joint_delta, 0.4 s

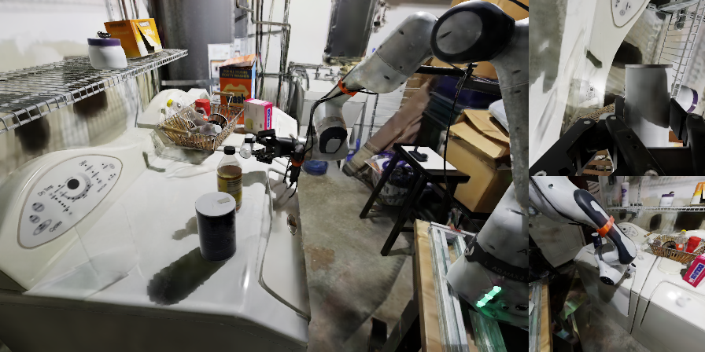R joints -24 31 4 -118 126 110 -79, 722 -81 100, 88 48 1, -11 19 98, 41. Camera 345 625 468, 34 -79 -52, -90 -43 5

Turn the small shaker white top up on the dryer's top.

R575456462481486568082460
